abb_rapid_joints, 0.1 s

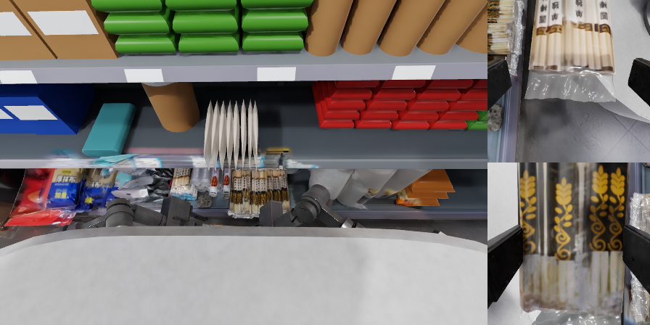R joints 119 -85 -142 -78 42 75 -43, 268 -15 240, 0 41 -91, 100 0 0, 68. L joints -87 -62 150 -114 -29 57 33, 273 174 276, 0 -57 -82, -100 0 0, 94. Torso joints 28. Base. Camera 62 -1 1122, 52 3 -86, 2 -100 -3
T_ROB_R: MoveAbsJ [119.5,-84.7,-141.9,-78.3,42.4,75.3,-43.2], vmax, fine, tool0;
T_ROB_R: g_MoveTo 67.9;
T_ROB_L: MoveAbsJ [-86.8,-61.8,149.8,-113.7,-28.9,57.2,33.1], vmax, fine, tool0;
T_ROB_L: g_MoveTo 94.0;
Set_torso [27.6];
Set_base [0.0,0.0,0.0];

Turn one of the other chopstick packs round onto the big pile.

T_ROB_R: g_MoveTo 47.1;
T_ROB_L: MoveAbsJ [-86.4,-62.3,149.2,-113.8,-29.0,57.5,33.4], vmax, fine, tool0;
